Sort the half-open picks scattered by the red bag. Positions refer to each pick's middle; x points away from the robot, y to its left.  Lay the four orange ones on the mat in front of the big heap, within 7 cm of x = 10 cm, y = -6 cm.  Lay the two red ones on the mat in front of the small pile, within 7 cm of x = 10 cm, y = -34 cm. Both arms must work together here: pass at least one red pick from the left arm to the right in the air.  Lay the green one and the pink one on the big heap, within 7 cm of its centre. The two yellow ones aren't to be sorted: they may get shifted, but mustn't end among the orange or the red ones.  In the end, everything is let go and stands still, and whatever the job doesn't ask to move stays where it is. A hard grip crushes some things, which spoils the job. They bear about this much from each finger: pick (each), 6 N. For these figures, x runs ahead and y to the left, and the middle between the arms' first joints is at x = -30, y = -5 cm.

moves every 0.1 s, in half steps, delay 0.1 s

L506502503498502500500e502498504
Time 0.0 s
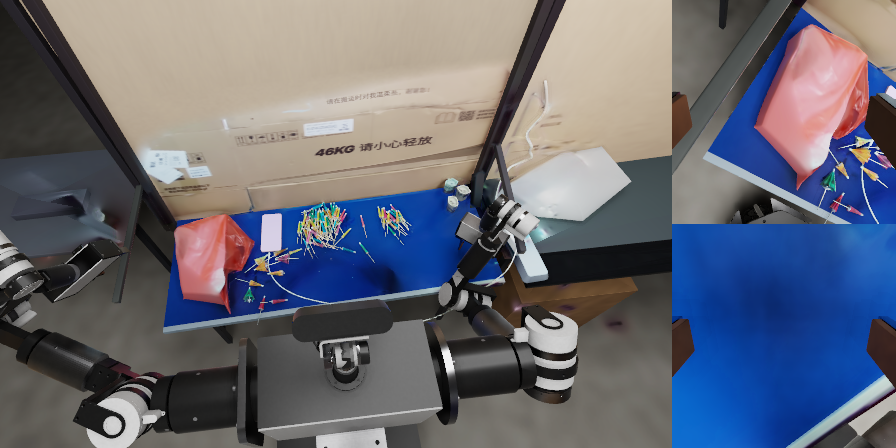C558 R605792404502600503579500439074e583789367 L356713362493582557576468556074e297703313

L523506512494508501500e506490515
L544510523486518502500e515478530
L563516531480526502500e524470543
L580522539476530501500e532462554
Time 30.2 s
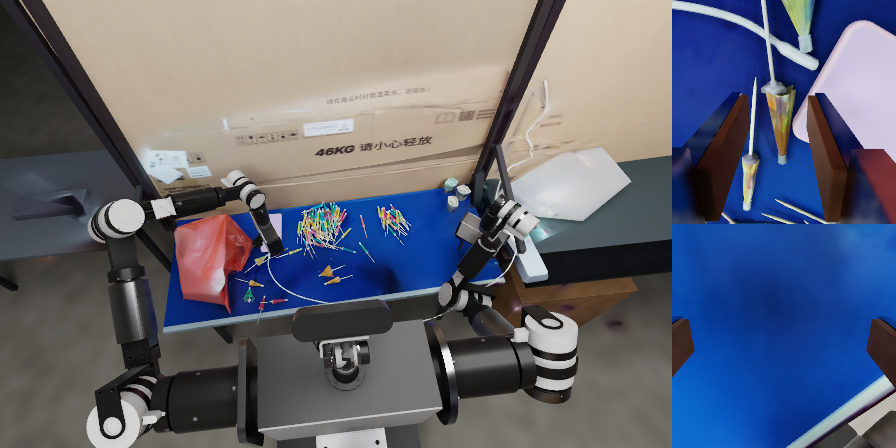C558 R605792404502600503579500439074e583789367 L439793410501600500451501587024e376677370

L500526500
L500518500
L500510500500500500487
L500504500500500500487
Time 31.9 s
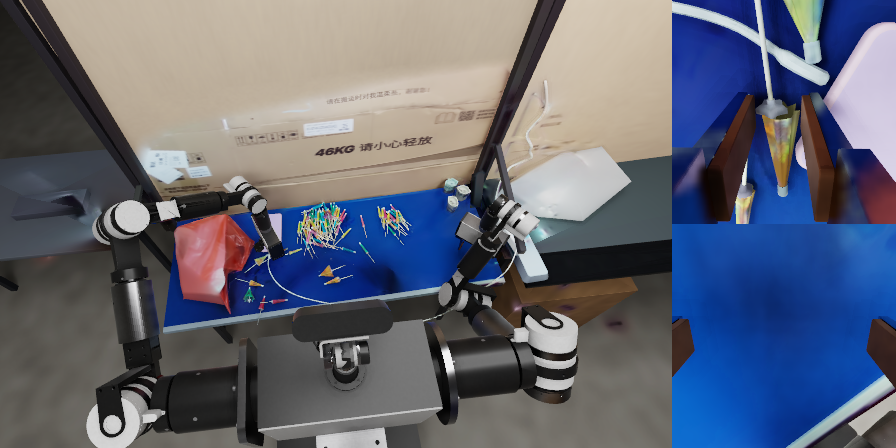C558 R605792404502600503579500439074e583789367 L439799410501600499451501587019e377680371

hold
L500500500500500500491
L500500500500500500491
hold
hold
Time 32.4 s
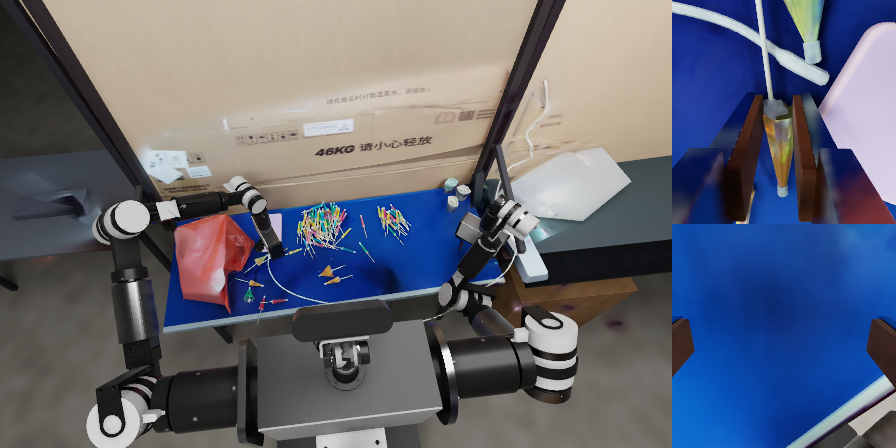C558 R605792404502600503579500439074e583789367 L439799410501600499451501587012e377680371

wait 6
L500490500
L500478500
L484478482500492500500
L469484467500484500500
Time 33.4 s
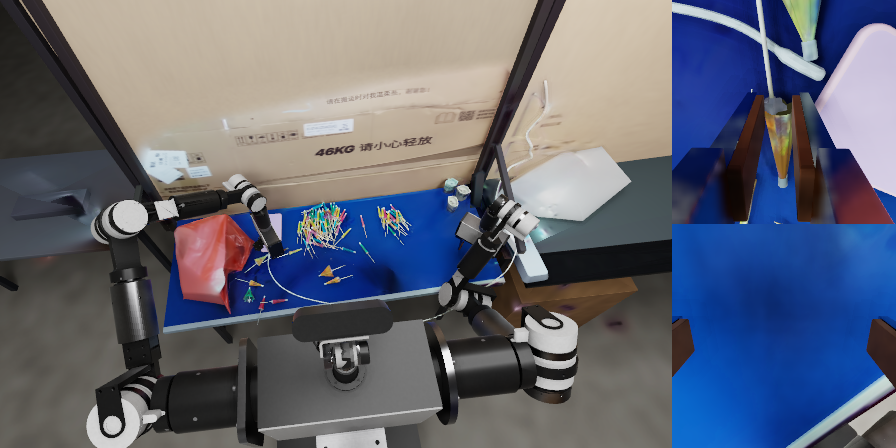C558 R605792404502600503579500439074e583789367 L437796408501600499449501586011e376678370

L473492473502486500500
L500500500500500500500
L500500500500500500500
L495500493
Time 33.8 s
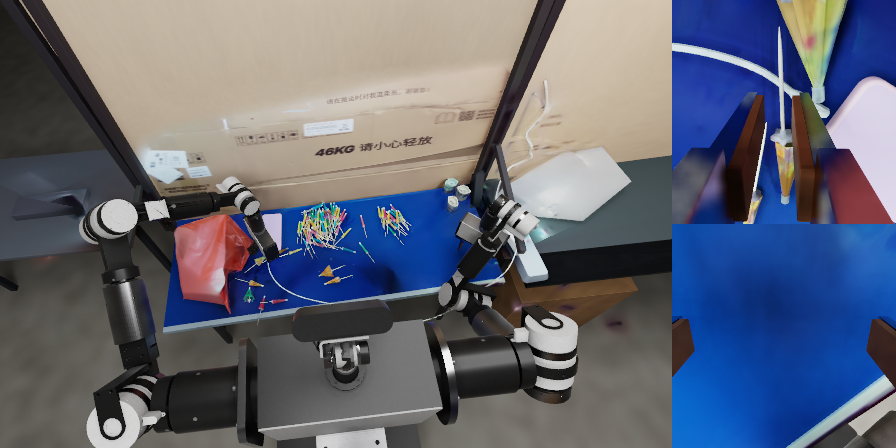C558 R605792404502600503579500439074e583789367 L435795406500600500445500583011e373675369

L496498498
hold
hold
L496504498500498500500
L492510495500496500500
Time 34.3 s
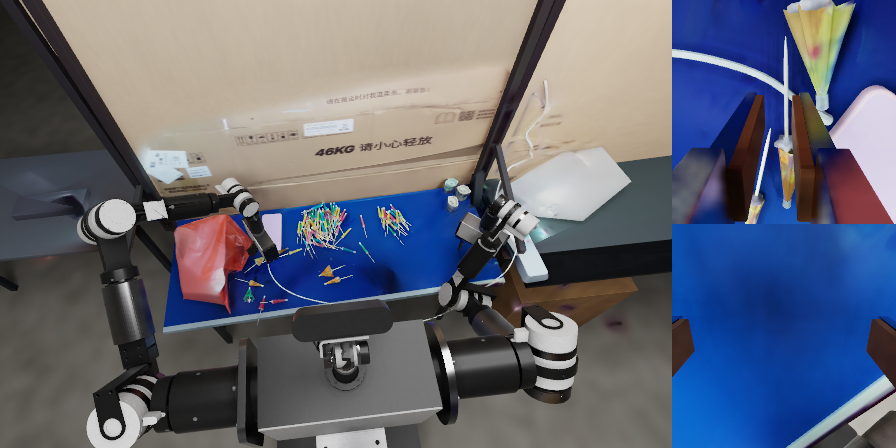C558 R605792404502600503579500439074e583789367 L434795405501600500444500583011e373674368

L494516495
L496520496
L498518498
L500514498
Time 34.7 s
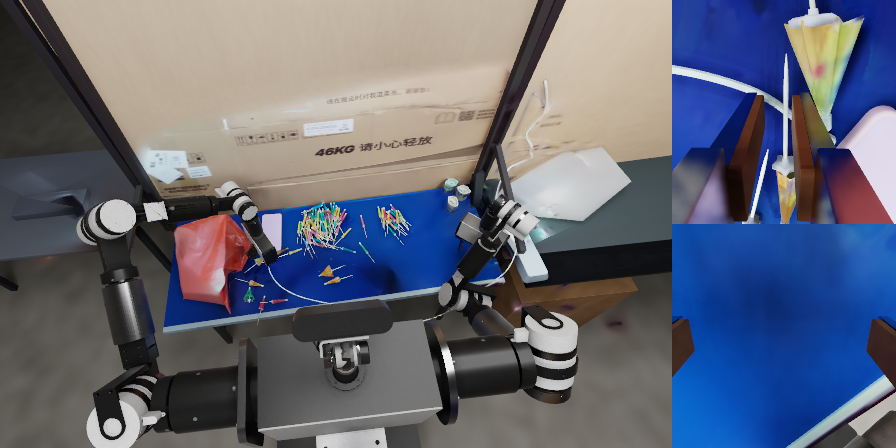C558 R605792404502600503579500439074e583789367 L433799404501600500443500582011e372676369

L500506498500498500494
L500502500500498500494
hold
hold
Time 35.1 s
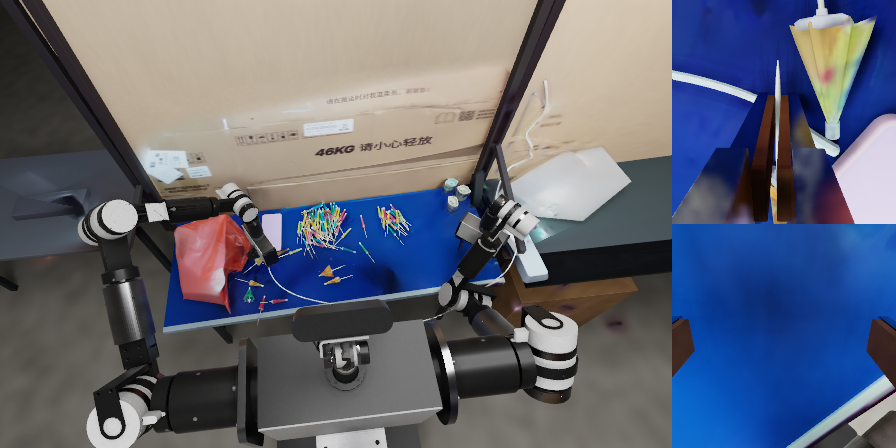C558 R605792404502600503579500439074e583789367 L433799404501600500442500581002e373676369

hold
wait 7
L500488500
L500476500
L500452500
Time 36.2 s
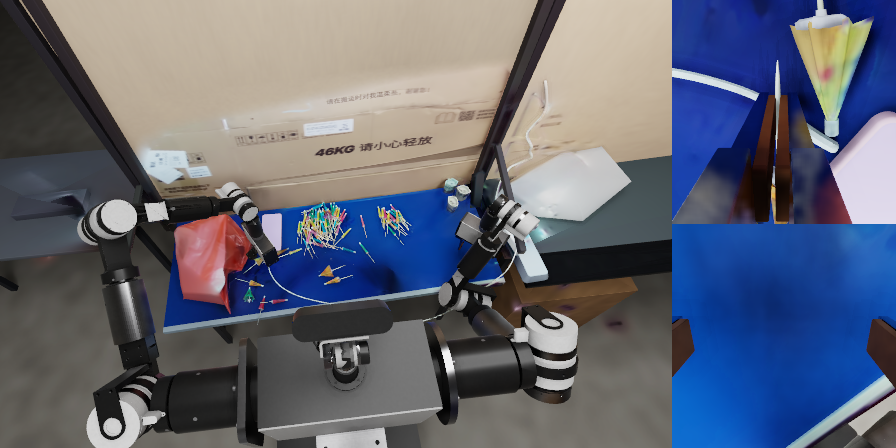C558 R605792404502600503579500439074e583789367 L433798404500600500442500581001e372675368

L500434500
L500446502
L500464502
L500482502
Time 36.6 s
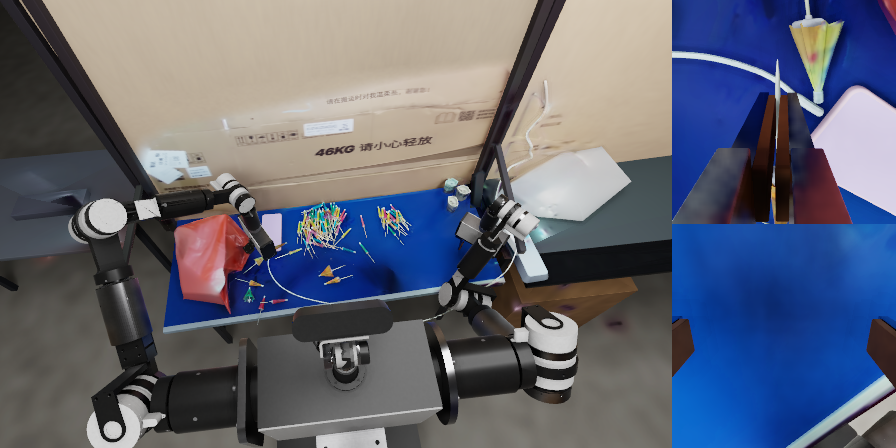C558 R605792404502600503579500439074e583789367 L433787404500600500442500581001e371670366

L500496502
hold
hold
L513496493500502500500
L524494486
